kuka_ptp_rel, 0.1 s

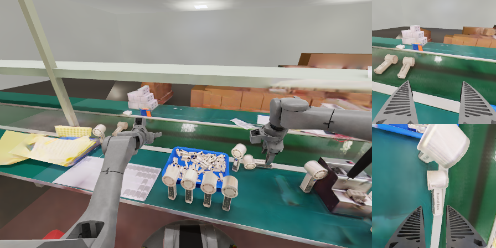R joints -13 -65 -83 -104 -14 -49 69, 349 -393 101, 30 -19 -93, 94 -11 33, 56. L joints 68 0 0 -101 -1 54 -1, 513 221 145, 90 -2 -44, -2 -100 2, 119. Base. Camera -240 26 605, 89 -2 -46, -2 -100 0

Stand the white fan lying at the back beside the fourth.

R: GRIP(57.0)
SET_base({forward 3.3, left -0.4, turn_left 0.16})
